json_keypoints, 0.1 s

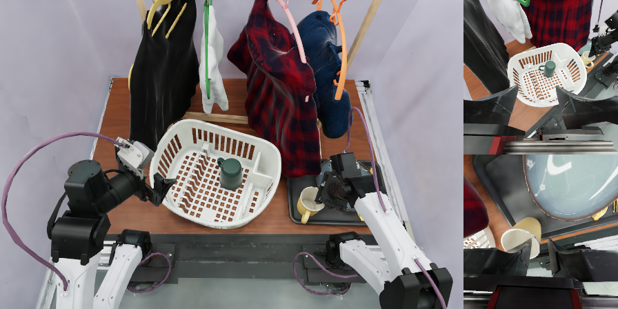R 160 -276 95, 34 -5 -94, -34 -94 -8, 38. L 155 208 325, 75 -58 -31, -61 -79 -1, 86. Camera -151 30 965, 48 0 -88, 1 -100 1
{"right": {"points": [118.8, -270.4, 208.2, 169.5, -249.0, 97.7, 149.6, -303.1, 93.2]}, "left": {"points": [64.9, 277.5, 362.9, 122.8, 166.1, 324.8, 187.7, 250.1, 325.7]}}

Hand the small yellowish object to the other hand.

{"right": {"points": [116.5, -270.5, 200.3, 167.0, -249.2, 89.8, 147.9, -302.7, 85.5]}, "left": {"points": [64.9, 277.4, 363.0, 122.6, 165.7, 324.8, 187.9, 250.6, 325.5]}}
